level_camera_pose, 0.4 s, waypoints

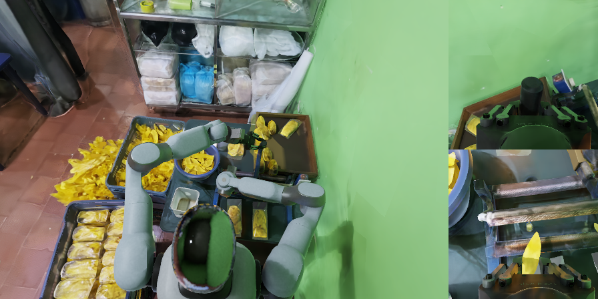R 63 1270 587, 8 95 29, 96 0 -26, 25. L 232 1026 731, 82 55 16, -13 45 -88, 29. Camera 1387, 2 83 56, 100 -3 0
R516817397508595529596500474025 L558756433582555516487545412029

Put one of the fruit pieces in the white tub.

R483803387490597520597514480020 L558756433582555517487545412000
